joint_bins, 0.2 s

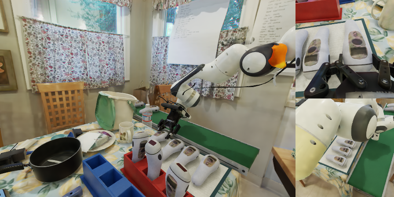R joints -28 72 -6 -64 59 109 55, 670 -206 39, 26 72 -64, 90 -42 -11, 69. Camera 456 521 471, 39 -88 -27, -91 -41 4

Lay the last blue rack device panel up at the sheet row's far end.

128 128 128 129 128 127 128 103
